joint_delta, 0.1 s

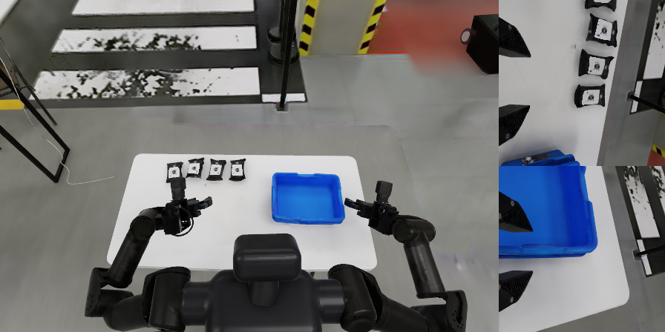R joints 19 -55 -26 -112 -89 54 -17, 444 -415 175, 65 16 -74, -5 -97 -25, 45. L joints -3 47 7 -133 123 57 69, 419 212 256, 63 -22 -74, -5 -97 25, 55. Camera -121 27 1334, 55 0 -84, -1 -100 0

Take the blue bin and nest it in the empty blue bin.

done
